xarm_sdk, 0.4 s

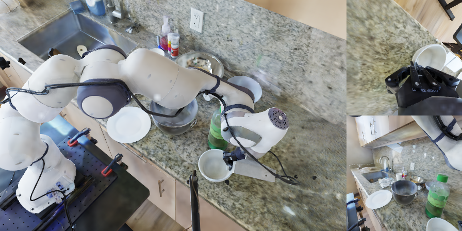R 422 -513 224, -10 18 -98, -49 84 21, 8. Camera -66 -632 1181, 45 37 -81, 63 -78 -1
arm.set_servo_cartesian([421.7, -513.2, 224.4, 167.9, 0.3, -149.7])
arm.set_gripper_position(74)

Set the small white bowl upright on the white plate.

arm.set_servo_cartesian([421.2, -511.3, 271.0, 167.8, 0.3, -146.7])
arm.set_gripper_position(0)
